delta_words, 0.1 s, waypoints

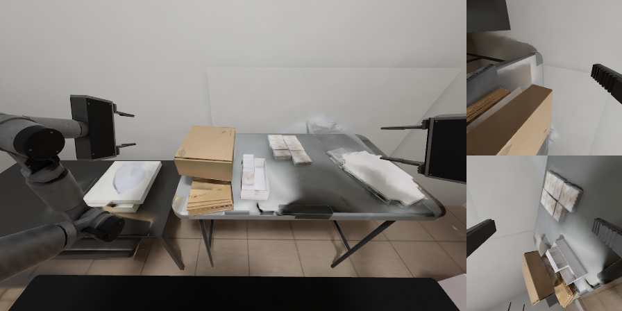R 492 298 414, -37 47 80, 19 88 -43, 92. L -358 292 484, 7 52 85, 4 -85 52, 92. Base. Head 0 40. Camera 590, 0 64 76, 100 0 0

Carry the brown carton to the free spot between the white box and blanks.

R left 1 tipaway 0 L left 1 tipaway 0 B509504500
